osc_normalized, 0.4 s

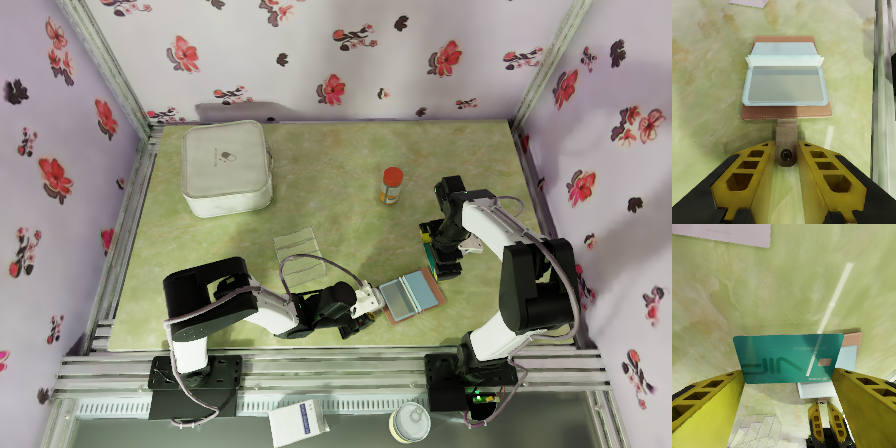R 258 -245 65, 0 13 -99, -98 -20 -3, 84. L 140 -84 13, 27 -71 -65, -94 -35 0, 20. Camera -170 0 972, 50 -1 -87, -1 -100 0

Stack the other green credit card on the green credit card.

[0.216, -0.266, -0.006, -0.039, -0.006, -0.107, -0.73, 0.000, 0.000, 0.000, 0.000, 0.000, 0.000, 0.65]
